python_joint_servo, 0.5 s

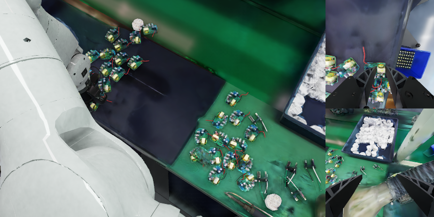R joints -21 12 0 -131 96 37 -20, 357 -316 229, 53 14 -83, 25 -97 -1, 89. L joints -30 -29 111 -93 -37 -6 -10, 181 517 21, 0 0 -100, -98 -18 0, 31. Camera 39 141 805, 31 20 -93, 55 -83 0
right.servo_j([-0.370, 0.208, -0.003, -2.280, 1.674, 0.638, -0.342])
right.gripper.move(0.089)
left.servo_j([-0.515, -0.509, 1.936, -1.622, -0.653, -0.105, -0.176])
left.gripper.move(0.031)

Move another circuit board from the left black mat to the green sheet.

left.servo_j([-0.520, -0.510, 1.940, -1.623, -0.653, -0.105, -0.176])
left.gripper.move(0.000)
